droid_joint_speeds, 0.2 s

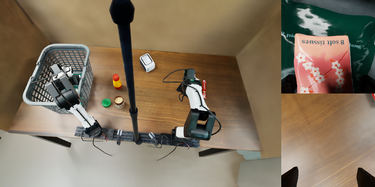R joints -3 79 55 -45 12 29, 300 -304 124, 34 -23 -91, -55 -83 0, 69. L joints 41 106 65 -24 14 17, 347 493 56, 49 8 -87, 32 -94 9, 69. Camera -194 -28 988, 47 3 -88, 9 -100 2

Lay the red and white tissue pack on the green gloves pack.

[0.00, 0.00, 0.00, 0.00, 0.00, 0.00, 0.31, 0.01, -0.01, 0.00, -0.02, 0.00, 0.01, 0.31]
